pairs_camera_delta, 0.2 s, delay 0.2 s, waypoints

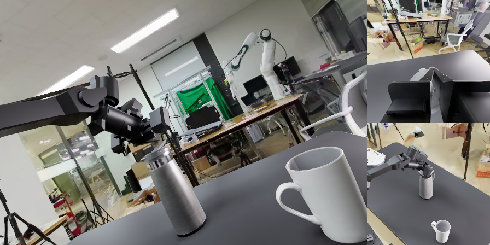R -80 47 596, 54 33 78, 82 -40 -40, 0. Camera 267, -44 -90 1

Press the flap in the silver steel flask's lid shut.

position x=+7 y=+13 z=+0 rotation rx=-1.0 ry=+0.4 rz=+0.6
